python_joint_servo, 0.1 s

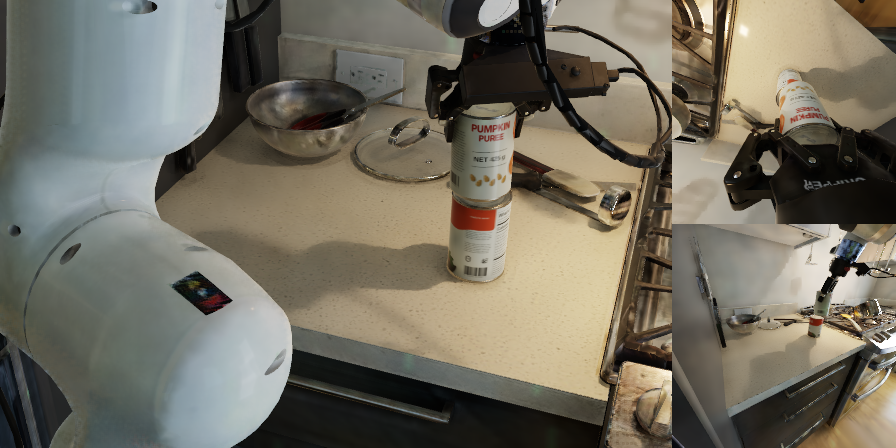R joints -23 11 12 -126 20 153 -54, 614 -95 202, 30 13 -94, -44 90 -2, 76. Camera -367 -284 698, 79 30 -53, 35 -94 0
arm.servo_j([-0.396, 0.193, 0.214, -2.196, 0.343, 2.665, -0.946])
arm.gripper.move(0.076)

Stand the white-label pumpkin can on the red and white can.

arm.servo_j([-0.407, 0.184, 0.223, -2.179, 0.380, 2.628, -0.990])
arm.gripper.move(0.036)
